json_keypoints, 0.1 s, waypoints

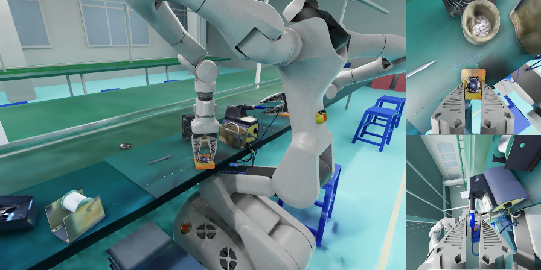R 165 -146 179, 47 87 -15, -23 -4 -97, 40. L 228 185 29, 0 0 -100, -62 -79 0, 51. Camera -287 745 462, 62 -67 -40, -73 -69 1
{"right": {"points": [108.6, -250.6, 197.2, 172.0, -144.9, 208.5, 158.3, -147.6, 149.9]}, "left": {"points": [227.9, 184.7, 149.4, 206.4, 156.8, 29.3, 250.2, 212.3, 29.4]}}

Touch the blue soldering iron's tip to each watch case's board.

{"right": {"points": [110.4, -243.0, 199.0, 173.5, -137.2, 210.9, 160.5, -140.0, 152.1]}, "left": {"points": [227.9, 184.5, 149.6, 206.1, 156.2, 29.6, 250.7, 212.6, 29.7]}}
